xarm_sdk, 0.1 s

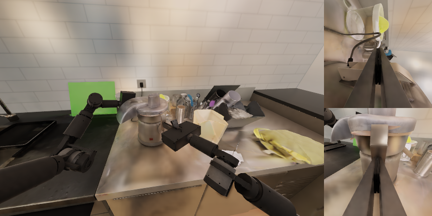R 573 82 188, 65 73 -21, 74 -67 -1, 0. L 788 285 190, 71 -66 -26, 18 -19 97, 0. Base. Head 11 28. Camera 141 15 529, 86 17 -48, 20 -98 1
right.set_servo_cartesian([572.9, 82.1, 187.8, -178.6, -77.6, 46.8])
right.set_gripper_position(0)
left.set_servo_cartesian([787.9, 285.1, 190.3, 104.9, -0.9, 46.8])
left.set_gripper_position(0)
base.move(0.0, 0.0, 0.0)
head.move(11.5, 28.5)

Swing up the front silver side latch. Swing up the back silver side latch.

right.set_servo_cartesian([574.4, 83.5, 188.5, -179.4, -77.7, 47.5])
left.set_servo_cartesian([786.0, 282.1, 191.1, 104.9, -0.8, 46.5])
